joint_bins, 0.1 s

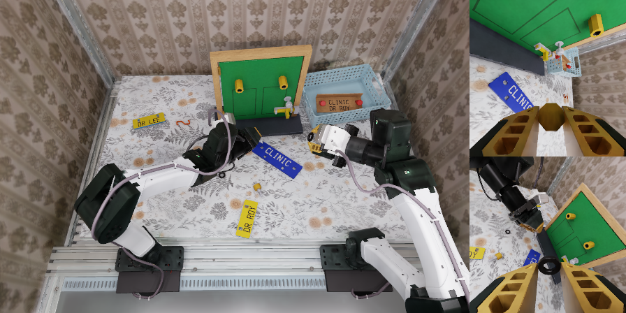R joints 10 47 55 -37 -39 -55, 232 -158 311, 56 73 -39, 79 -32 53, 23. L joints -46 87 48 14 -4 -67, 327 -12 178, 68 -60 -43, 2 -57 82, 23. Camera -181 22 950, 49 3 -87, 0 -100 -3

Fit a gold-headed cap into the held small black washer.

127 127 128 130 123 129 0 123 125 125 136 126 123 0
